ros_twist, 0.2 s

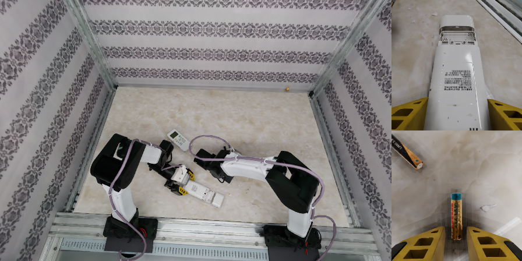R 255 -64 15, 39 -26 -88, -55 -84 0, 21. L 173 95 13, -33 -78 -53, -92 39 1, 53. Camera -88 45 872, 53 3 -85, 5 -100 -1

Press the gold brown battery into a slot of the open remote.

right_twist: {linear: {x: -0.003, y: 0.000, z: -0.001}, angular: {x: 0.00, y: 0.00, z: 0.00}}
right_gripper: {position: 0.020}
left_twist: {linear: {x: 0.000, y: 0.000, z: 0.002}, angular: {x: 0.00, y: 0.00, z: 0.00}}
left_gripper: {position: 0.038}
